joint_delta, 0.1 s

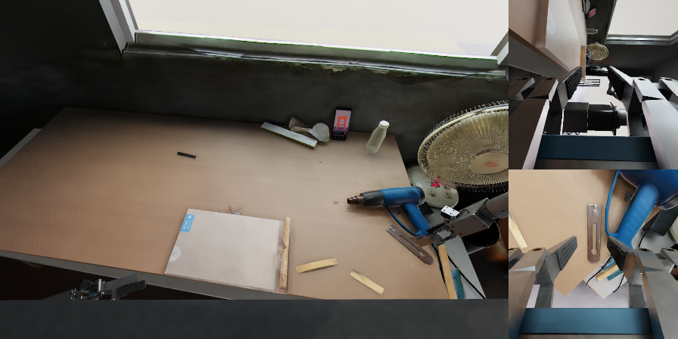R joints 115 -38 -95 -83 59 98 -39, 383 -544 285, 14 12 -98, 61 -80 -1, 54. L joints -78 -83 48 -72 -93 115 23, 241 321 324, 33 -94 0, 2 1 100, 47. Torso joints 132. Base. Camera 54 -1 1020, 64 0 -77, 0 -100 -1

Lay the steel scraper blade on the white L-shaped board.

R492495496514495480490499 L500500500500500500500501 B500500500
